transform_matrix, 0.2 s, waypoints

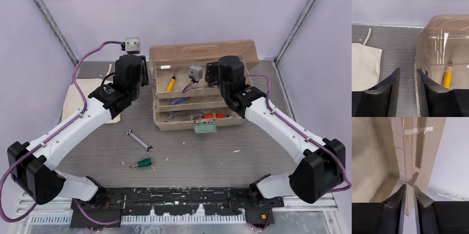R 434 -183 308, 94 9 -33, 33 2 94, 14. L 405 136 301, 95 2 -32, 3 -100 1, 30. Camera -112 -5 864, 49 1 -87, -1 -100 -1
right matrix: -0.097 0.326 0.940 0.434 0.995 0.025 0.094 -0.183 0.007 0.945 -0.327 0.308; gripper: 0.014
left matrix: 0.323 0.025 0.946 0.405 0.019 -1.000 0.020 0.136 0.946 0.012 -0.324 0.301; gripper: 0.030

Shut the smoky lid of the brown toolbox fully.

right matrix: -0.071 0.411 0.909 0.397 0.997 0.028 0.066 -0.189 0.002 0.911 -0.412 0.288; gripper: 0.005
left matrix: 0.322 0.026 0.946 0.405 0.020 -1.000 0.021 0.136 0.947 0.012 -0.322 0.301
